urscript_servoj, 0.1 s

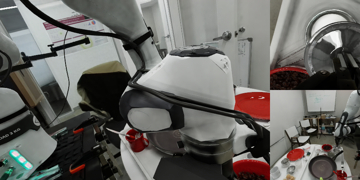R joints -38 43 -2 -126 6 171 -68, 398 -333 120, 2 -2 -100, -39 92 -2, 2. Camera 244 -473 498, 30 89 -35, 87 -40 -28
servoj([-0.6559, 0.7562, -0.0265, -2.2053, 0.1048, 2.9840, -1.1787])
rq_move(249)

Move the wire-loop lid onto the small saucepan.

servoj([-0.6822, 0.7548, -0.0203, -2.1925, 0.0910, 2.9442, -1.2124])
rq_move(255)
